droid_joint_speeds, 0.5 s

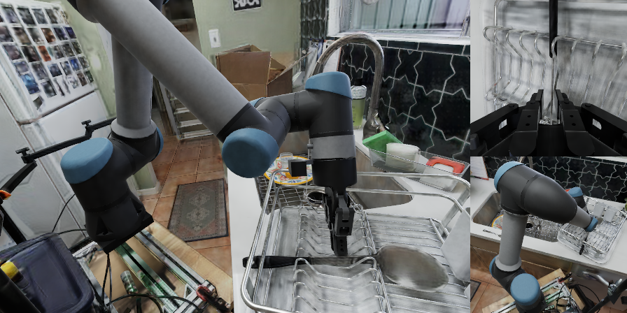R joints -251 -67 115 -146 -116 162, 205 -521 324, -37 -27 -89, 73 51 -46, 15. Camera -121 -622 692, 62 63 -47, 66 -74 -13

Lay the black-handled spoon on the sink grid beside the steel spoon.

[0.00, 0.02, 0.00, -0.02, 0.00, 0.00, 1.00]
